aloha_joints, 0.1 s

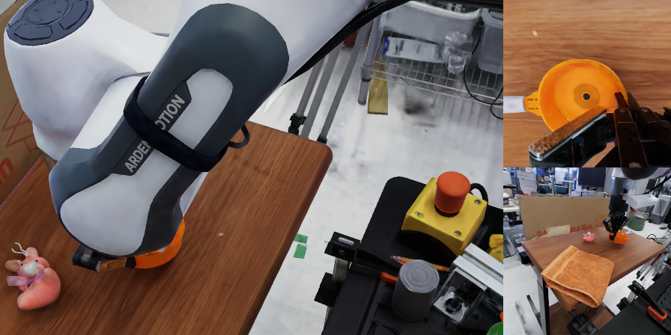R joints 12 26 -8 -124 -2 149 2, 555 27 51, -1 -7 -100, -7 100 -7, 5. Camera 222 406 755, 28 -59 -75, -90 -43 0
[0.210, 0.451, -0.147, -2.171, -0.029, 2.601, 0.029, 0.05]

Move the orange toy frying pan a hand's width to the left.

[0.211, 0.489, -0.137, -2.147, -0.020, 2.628, 0.035, 0.00]
